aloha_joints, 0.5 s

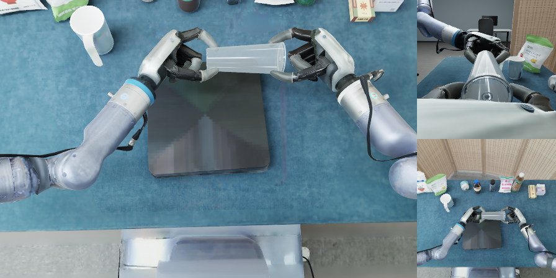R joints 38 -76 16 -95 -62 48 47, 442 -118 189, 0 100 1, 100 0 1, 52, tips -21 92 115, -43 138 132, -35 75 73, -49 70 65, -64 71 56. L joints -43 -97 -29 -91 54 43 -20, 441 -3 188, 1 -100 0, 100 1 0, 37, tips 9 94 117, 30 128 142, 37 67 97, 46 70 74, 63 69 66. Camera 147 2 700, 26 0 -97, 1 -100 0
[-0.743, -1.690, -0.501, -1.592, 0.941, 0.748, -0.343, 0.38, 0.009, 0.094, 0.117, 0.030, 0.128, 0.142, 0.037, 0.067, 0.097, 0.046, 0.070, 0.074, 0.063, 0.069, 0.066, 0.669, -1.320, 0.284, -1.656, -1.075, 0.841, 0.825, 0.52, -0.021, 0.092, 0.115, -0.043, 0.138, 0.132, -0.035, 0.075, 0.073, -0.049, 0.070, 0.065, -0.064, 0.071, 0.056]

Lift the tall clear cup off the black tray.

[-0.743, -1.690, -0.501, -1.592, 0.941, 0.749, -0.343, 0.00, 0.009, 0.093, 0.117, 0.030, 0.128, 0.142, 0.037, 0.067, 0.097, 0.046, 0.070, 0.074, 0.063, 0.069, 0.066, 0.670, -1.321, 0.283, -1.662, -1.066, 0.842, 0.817, 0.01, -0.020, 0.092, 0.115, -0.043, 0.138, 0.132, -0.035, 0.075, 0.073, -0.049, 0.070, 0.065, -0.064, 0.071, 0.056]
